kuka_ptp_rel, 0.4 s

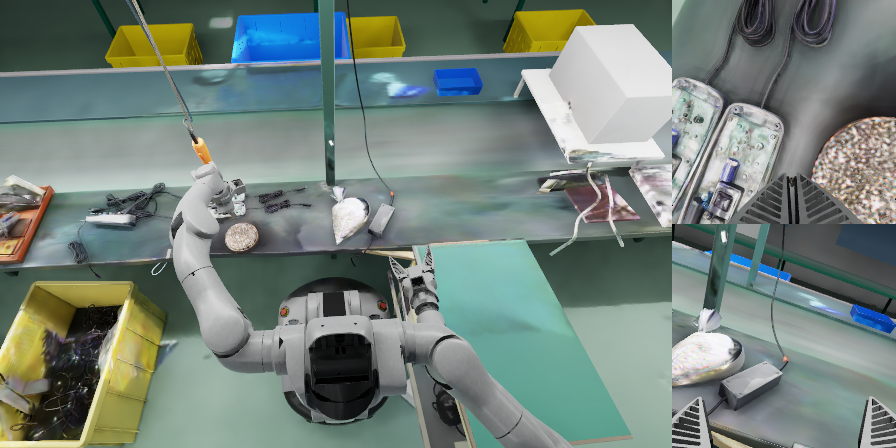R joints -166 -39 21 -167 22 -23 -30, 363 -261 189, 93 -1 -36, 11 -94 31, 119. L joints -15 32 142 -47 -61 25 -47, 663 402 32, 19 2 -98, -84 -52 -17, 4. Camera -179 12 1275, 53 -2 -85, -5 -100 0

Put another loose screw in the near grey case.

L: PTP_REL {A1 1.84, A2 5.50, A3 -10.21, A4 -3.14, A5 -17.71, A6 13.43, A7 19.41}
L: GRIP(0.0)
